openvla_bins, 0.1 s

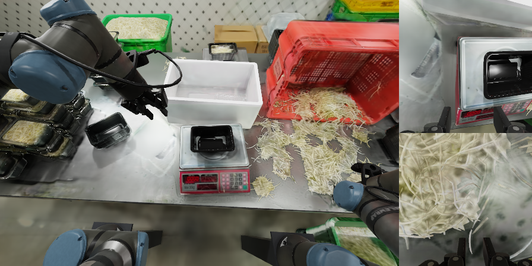R 576 271 654, 2 51 86, 94 27 -19, 22. L -138 -62 525, 32 48 82, 95 -18 -27, 50. Camera 742, -2 -52 -86

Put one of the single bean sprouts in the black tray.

128 129 129 128 128 128 66 128 128 128 128 128 128 145
